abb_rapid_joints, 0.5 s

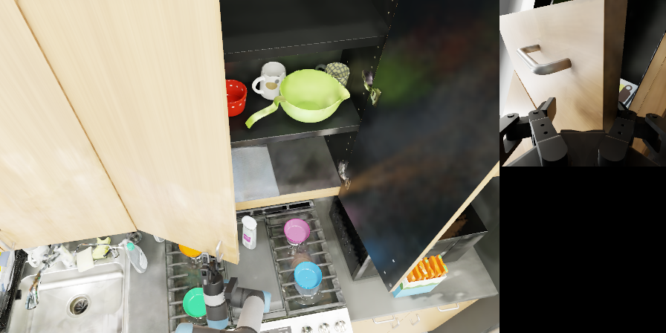R joints -206 -78 129 -285 -80 86, 432 -14 542, 59 -9 80, 70 -43 -57, 63. Camera -132 -1 1741, 58 -16 -80, -28 -96 -1
MoveAbsJ [-206.0,-78.4,128.9,-284.8,-80.1,85.6], vmax, fine, tool0;
g_MoveTo 63.3;

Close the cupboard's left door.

MoveAbsJ [-209.1,-71.5,117.4,-278.3,-76.0,107.2], vmax, fine, tool0;
g_MoveTo 70.2;
